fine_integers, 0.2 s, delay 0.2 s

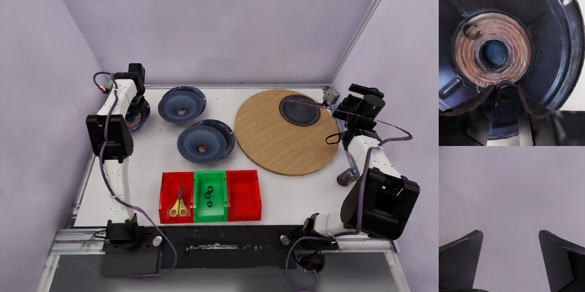R 425 -514 272, 90 -38 -23, 20 -12 97, 70. L 528 380 92, 23 54 -81, 96 -24 12, 23. Camera -112 10 856, 51 -1 -86, -1 -100 0
42545,-51384,27229,15916,10201,8463,6980,52843,38021,9166,-21251,-17293,-7938,2320

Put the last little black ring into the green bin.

42546,-51385,27240,15900,10184,8474,7038,49856,32004,14627,-23669,-15026,-7730,708
